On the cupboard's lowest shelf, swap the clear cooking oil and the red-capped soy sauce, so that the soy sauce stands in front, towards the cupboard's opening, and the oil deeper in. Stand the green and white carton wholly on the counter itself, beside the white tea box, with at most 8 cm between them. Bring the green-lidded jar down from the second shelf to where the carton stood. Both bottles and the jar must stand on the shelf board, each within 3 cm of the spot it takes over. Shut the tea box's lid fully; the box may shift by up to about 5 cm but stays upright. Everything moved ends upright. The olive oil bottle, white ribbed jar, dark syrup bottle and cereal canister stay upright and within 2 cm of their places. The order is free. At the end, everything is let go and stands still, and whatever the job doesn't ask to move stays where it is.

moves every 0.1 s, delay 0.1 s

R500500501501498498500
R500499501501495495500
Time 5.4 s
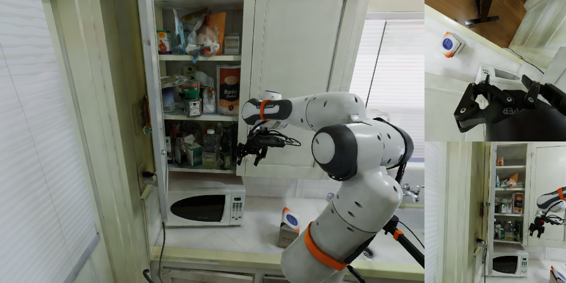C521 R537631488476597502409479464087e581556371

R499498504503488488500
R498496506505482482500
R494494511506474474500
R491492516507469468500
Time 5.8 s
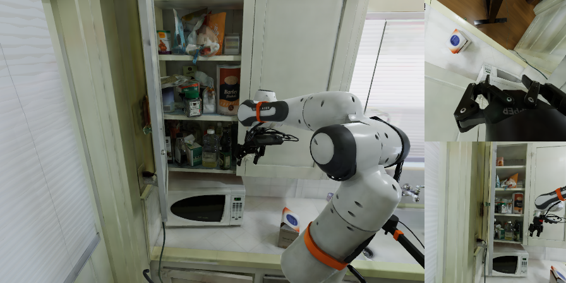C521 R537630489488599505412491453087e580556372

R488493520507465464500
R485494522507464462500
R485497523506463461500
R485499523505463461500
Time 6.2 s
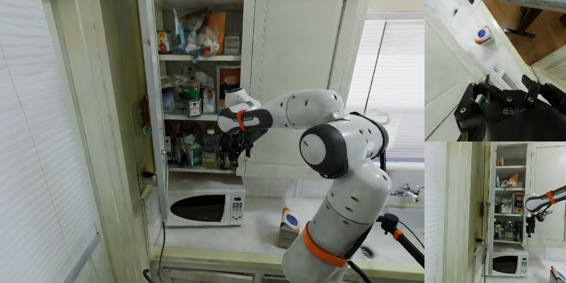C521 R533629493520597516436525427087e574556377

R486498522505463460500
R486496522506463460500
R484493522506462460500
R483492521506462461500
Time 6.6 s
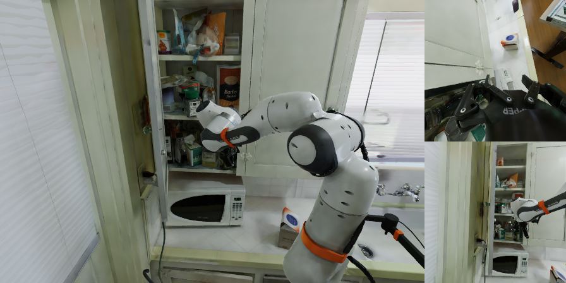C521 R527628501547580537484549414087e567556382

R482492521507462461495
R480492522507462461495
R476492524507461462494
R474492525507461463500
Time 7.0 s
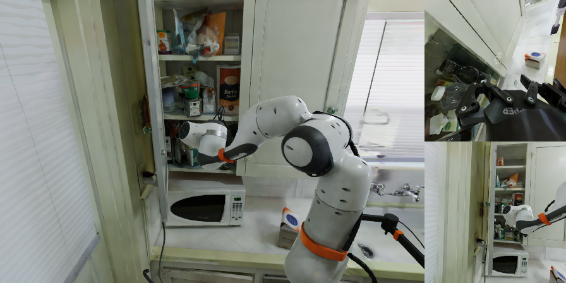C521 R521625508556553563537551423082e563557384

R470490526508461463495
R468488526508461463500
R465485526508463465494
R464484527507466466500
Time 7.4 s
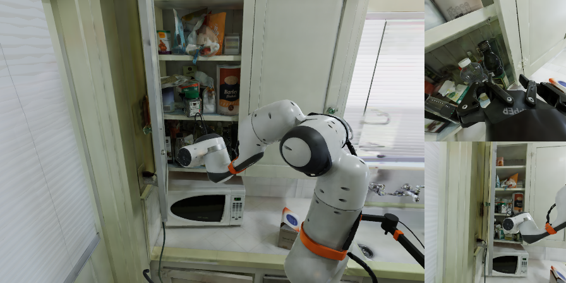C521 R509620519538522590584532456076e562557385

R468485526506471471492
R470487525505475474500
R476490520504481480495
R479492517503485485500
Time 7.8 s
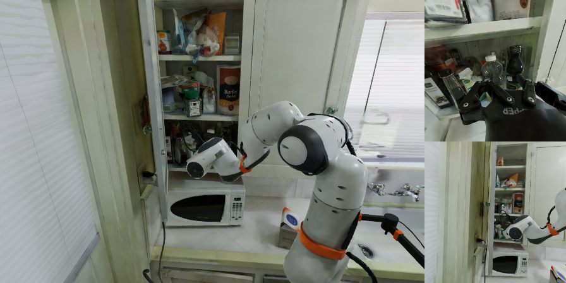C521 R500616525518509598598511481068e562558386

R484495512501490490500
R489497508500494494500
R494498506499497496500
R496499504499498498500
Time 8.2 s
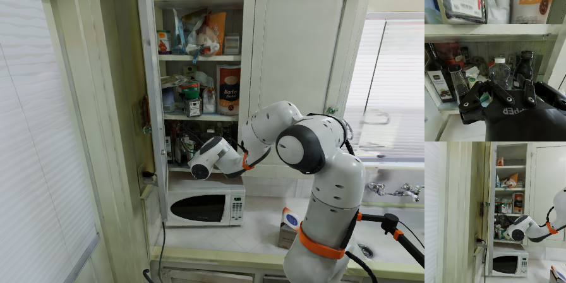C521 R496614528510505599600502490067e561558388

R498500504
R498500503
R498500503
R499500503
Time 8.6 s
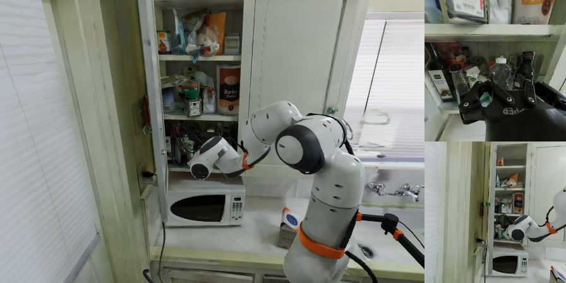C521 R495614528509505599600501491067e561558388

R500500503
R501500502
hold
hold
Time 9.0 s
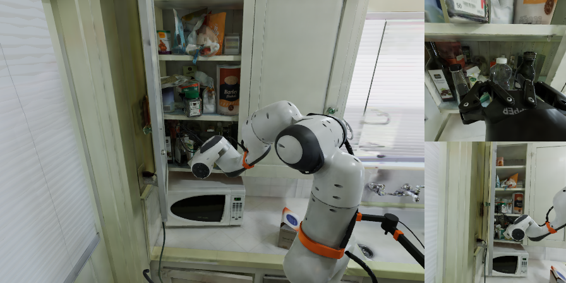C521 R495614529508506600600500492067e561558388

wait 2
R499495506501503500500
R498490513501506500500
R497483524502510500500
R497479533503513500500
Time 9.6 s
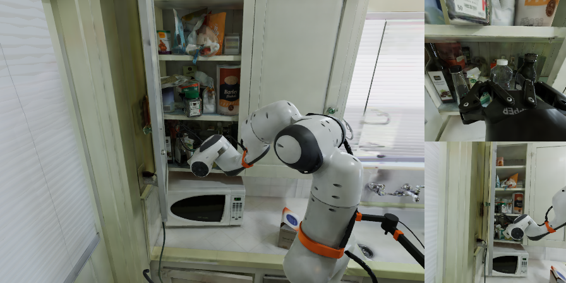C521 R494611532510505599599500490067e560559390

R497481539503515500500
R497486542503516500500
R499495540502516500500
R501501538502515500500
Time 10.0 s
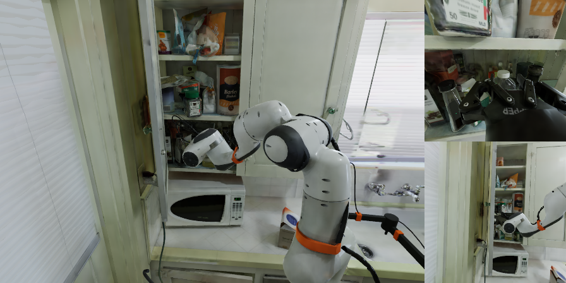C521 R494605542521502598598500479067e555561397

R506505530501513500500
R510507524501512500500
R510504512501509500500
R509501503500507500500
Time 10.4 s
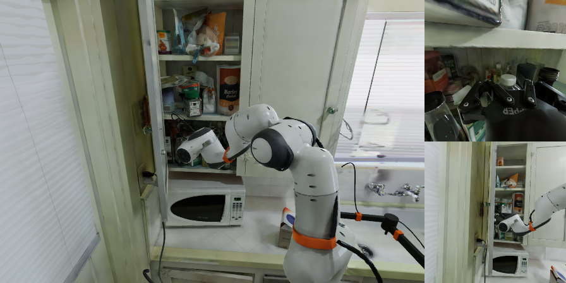C521 R496606552531500595595500469067e549566405

R506500497500505500500
R506499495500504500500
R505500495500504501500
R505500494500504501500
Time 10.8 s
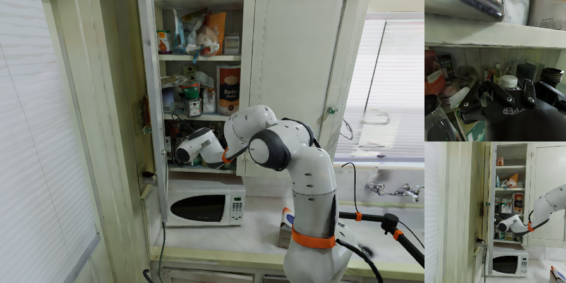C521 R496606553532500595595499468067e548567406

R505500494500504501500
R505501494500504501500
R503500495500503500460
R501500495500502500460
R500500496500501500460
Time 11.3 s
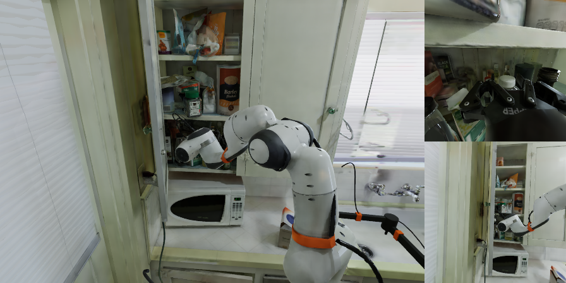C521 R497606552535500594594500465058e548567406

R500501497500501500460
R500501499500500500460
R500501499500500500460
R500499499500500500460
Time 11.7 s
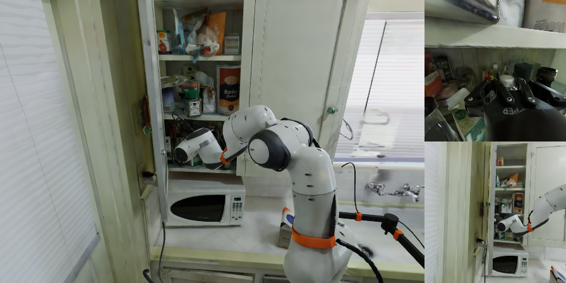C521 R497606551536500593593500464040e548567406

R500498500500500500460
R500496500
R500493500
R500492500
R500491499
R500491500
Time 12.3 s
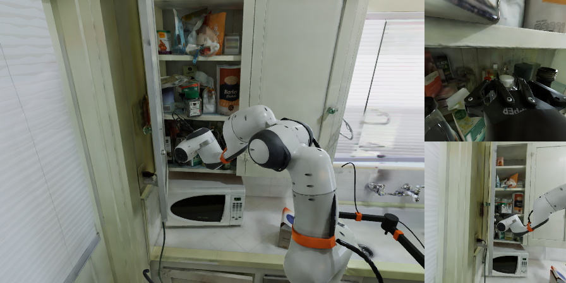C521 R497606551536500593593500464040e548567406

R500491500
R500491500
R500491500
R500491500
R500491500
R500493500
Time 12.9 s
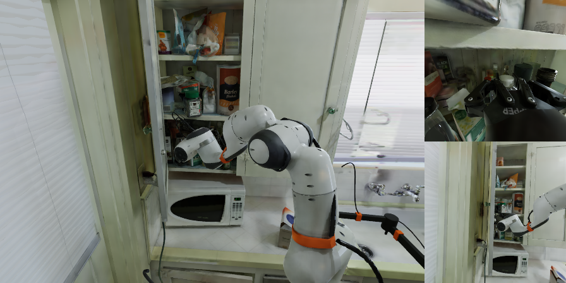C521 R497605551536500593593500464040e548567406

R500495499
hold
hold
hold
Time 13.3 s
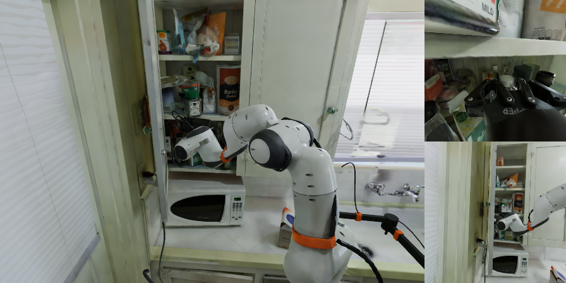C521 R497603551536500593593500464040e548567405

R500502500
R501502500
R500502500
R500502500
R500502500
R500502500
R500502500
R499500496
R497498491499499500490
R496495485499498500490
R496492480
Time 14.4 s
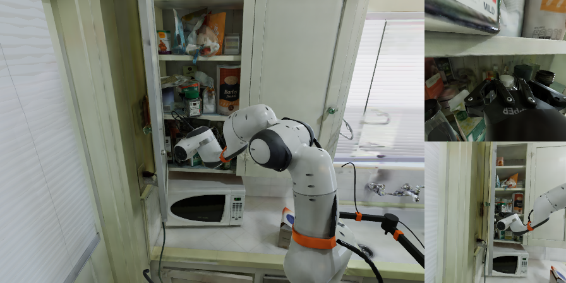C521 R497604550535500594594500465040e548567405

R497490474500498499490
R498490470500498499490
R501492463500498499490
R504493458500498499490
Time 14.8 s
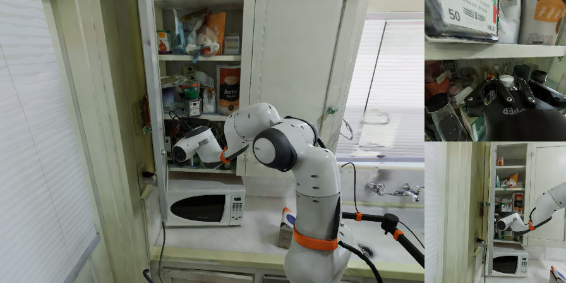C521 R494602545533501594594500467040e550564401

R508497451500498499490
R510501446500498499490
R512510444
R513517444501498499490
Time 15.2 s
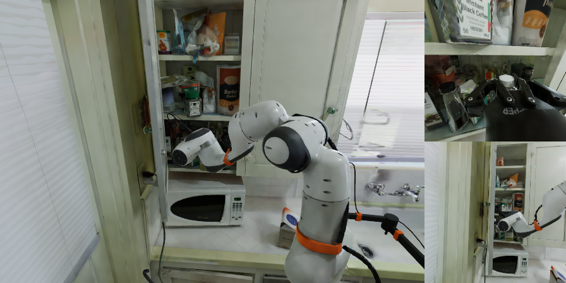C521 R494603533529502596596497471040e555561393

R514530448
R514540453501499500490
R514553456
R512561457502501500490
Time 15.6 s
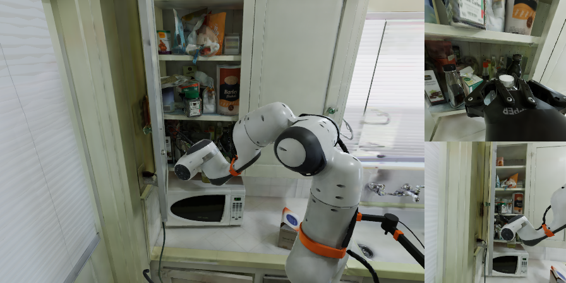C521 R496614519528504596596494473040e558558387

R509563463503502501490
R504562470503502501490
R501566480503502501490
R499571488503503502490
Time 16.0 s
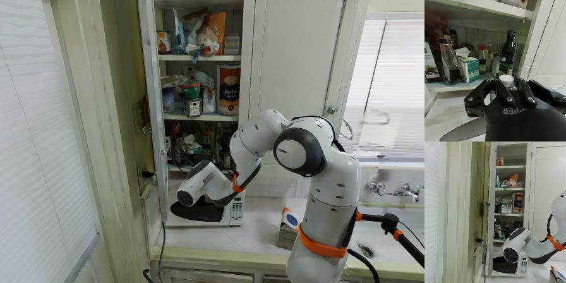C521 R499635507528505596596493472040e556559388

R499578494504504502490
R497582498505504502490
R495583502505505502490
R491580506506505503490
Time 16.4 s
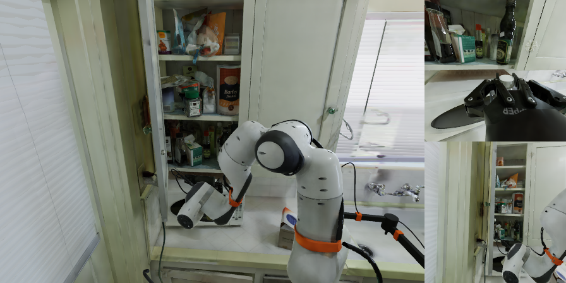C521 R502662503532506595595492469040e543567398

R487576509506506503490
R486573510507507504490
R487563510507507504490
R489553509507507503490
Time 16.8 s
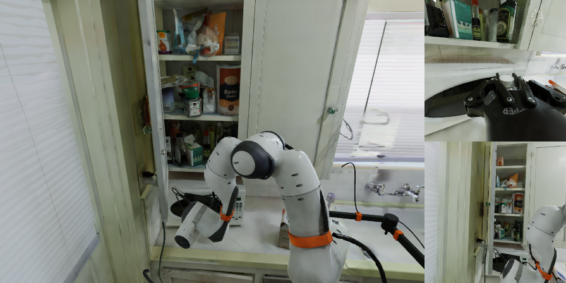C521 R501683503536506593593494465040e532577408

R491536508507506503490
R493522507508505503490
R495506506507503502490
R496496505507502502490
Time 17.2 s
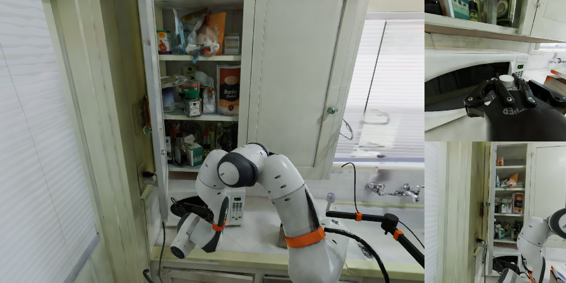C521 R499696504541504591591496460040e523589414

R498493504506502502490
R498493503505501502490
R498496503505501502490
R499497502505501501490
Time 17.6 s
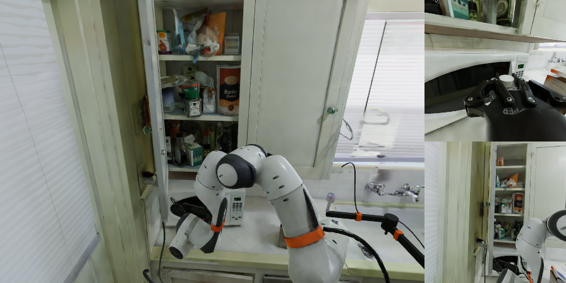C521 R499696504541504591591497459040e523590415

R499499502505501501490
R499500502505501501490
R498501502505500501490
R498501503505500501490
R498500503505500501490
R497499503505500502490
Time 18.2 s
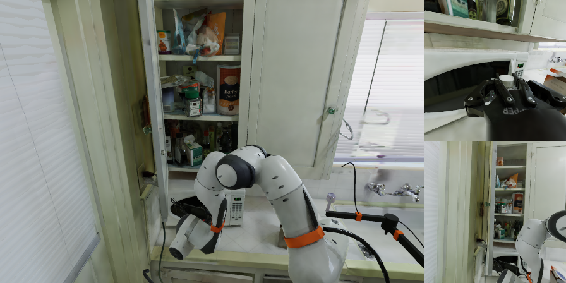C521 R499697504541504591591496459040e522590415

R497499503505500502490
R497499503505500502490
R498499503504500501490
R498499502503500500490
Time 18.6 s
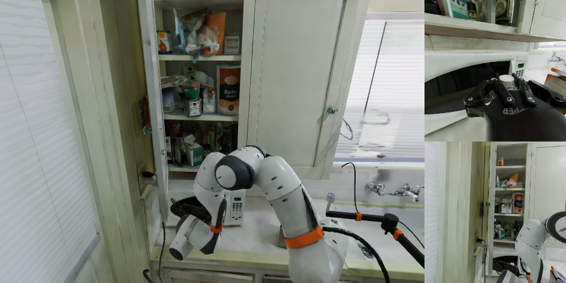C521 R499697505541502591591499459040e521591415

hold
hold
hold
hold
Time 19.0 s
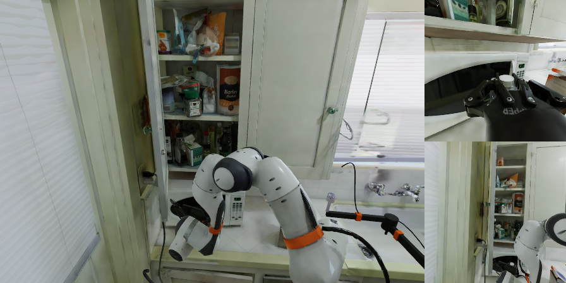C521 R498696505541500591591500459040e520592415

hold
hold
R501499500500500500520
R501499500500500500520
R501499500500500500520
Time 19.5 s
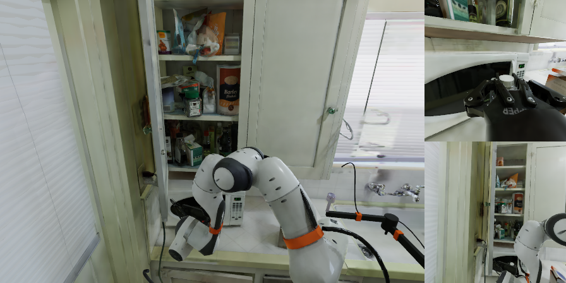C521 R498696505542500591591500458043e520592415

R500499499499500500513
R500496500499499501500
R501492501498497501500
R502483502497495501500
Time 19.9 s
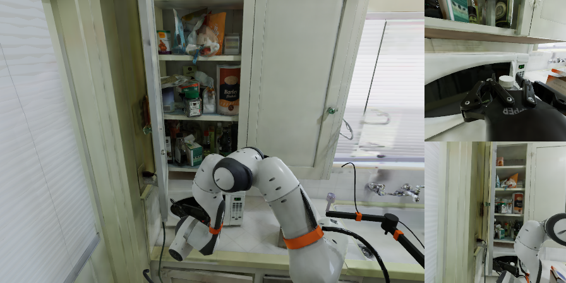C521 R498695505542499591591500458059e521591414

R503475502496493501500
R503463504495491502500
R504453506494488503500
R500436512492484503500
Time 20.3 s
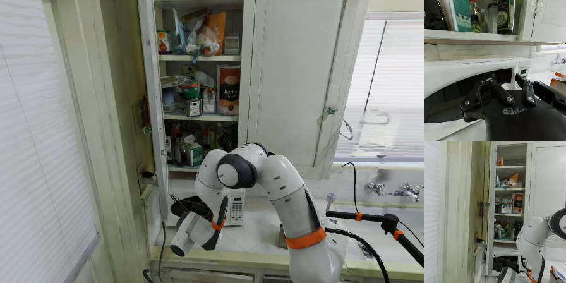C521 R497688507537499593593502463059e525586412

R498424517491481503500
R493419522490478502510
R490420523489475501510
R487424525489474499514
